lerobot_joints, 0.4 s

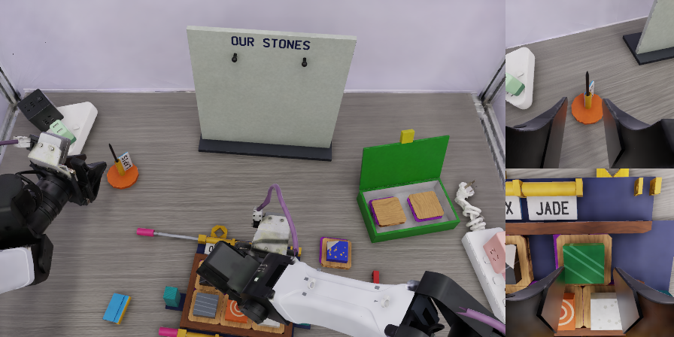R joints 56 110 69 -33 32 61, 267 -20 33, 57 -9 -82, -16 -99 0, 51. L joints 9 102 40 55 29 4, 468 299 140, 93 -34 -11, -35 -94 -1, 35. Camera -11 2 861, 54 -1 -84, -1 -100 1
{"right_j1.pos": 55.6, "right_j2.pos": 110.3, "right_j3.pos": 69.3, "right_j4.pos": -32.6, "right_j5.pos": 32.2, "right_j6.pos": 60.5, "right_grip.pos": 58, "left_j1.pos": 9.0, "left_j2.pos": 102.2, "left_j3.pos": 40.2, "left_j4.pos": 54.8, "left_j5.pos": 29.1, "left_j6.pos": 4.3, "left_grip.pos": 41}

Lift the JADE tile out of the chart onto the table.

{"right_j1.pos": 49.9, "right_j2.pos": 99.9, "right_j3.pos": 56.6, "right_j4.pos": -26.2, "right_j5.pos": 29.5, "right_j6.pos": 53.2, "right_grip.pos": 58, "left_j1.pos": 9.0, "left_j2.pos": 102.2, "left_j3.pos": 40.2, "left_j4.pos": 54.8, "left_j5.pos": 29.1, "left_j6.pos": 4.3, "left_grip.pos": 41}
